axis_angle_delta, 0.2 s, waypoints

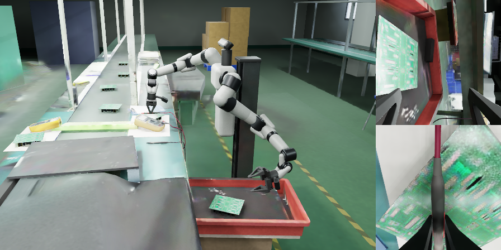R 435 -257 49, 8 0 -100, -3 100 -1, 12. L -64 482 -96, 96 18 -21, 23 -12 97, 72. Camera 367 1867 725, -8 -94 -34, -100 8 0

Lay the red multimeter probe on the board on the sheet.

right position: 0.2 0.3 0.0; rotation: 0.94 0.29 -0.18 0.4; gripper: 0.4
left position: 0.0 0.0 0.0; rotation: -0.26 0.87 0.43 0.4; gripper: 7.4
